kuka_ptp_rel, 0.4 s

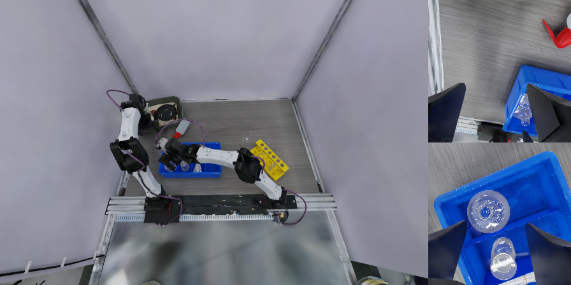R joints 69 132 113 -23 2 2, 222 260 113, 29 69 -66, 92 -40 -1, 82. L joints 13 108 101 -67 -3 1, 374 397 164, 26 10 -96, 22 -97 -5, 84. Camera -165 6 966, 50 2 -87, -1 -100 -3

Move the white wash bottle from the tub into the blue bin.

R: PTP_REL {A1 -3.04, A2 -6.98, A3 -10.38, A4 1.98, A5 1.55, A6 1.90}
R: GRIP(81.7)
L: PTP_REL {A1 -4.21, A2 -1.94, A3 -4.78, A4 5.32, A5 -2.56, A6 1.00}
L: GRIP(83.7)
